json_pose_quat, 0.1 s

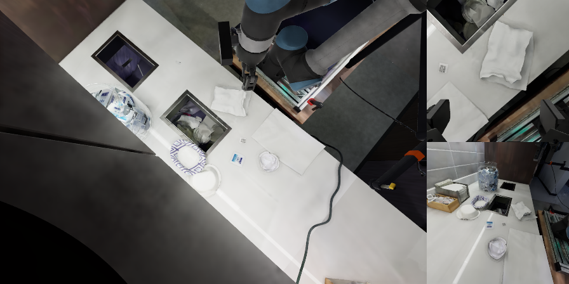R 331 9 323, 1 1 -100, -64 -77 -2, 85. Camera 587 142 856, -8 -9 -99, -71 70 0
{"arm": {"position": [0.331, 0.009, 0.323], "rotation": [0.007, -0.940, 0.340, -0.004], "gripper": 0.085}}

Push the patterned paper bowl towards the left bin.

{"arm": {"position": [0.336, 0.010, 0.319], "rotation": [0.008, -0.943, 0.333, -0.004], "gripper": 0.045}}
